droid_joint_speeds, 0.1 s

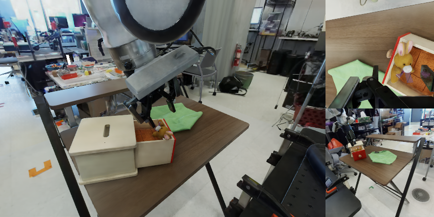R joints 13 38 12 -101 -34 123 50, 581 176 145, -3 -38 -92, 6 92 -39, 68. Camera 290 406 366, 69 -55 -47, -61 -79 2

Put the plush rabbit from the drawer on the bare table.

[0.00, 0.06, -0.02, -0.02, -0.04, 0.10, 0.02, 0.38]
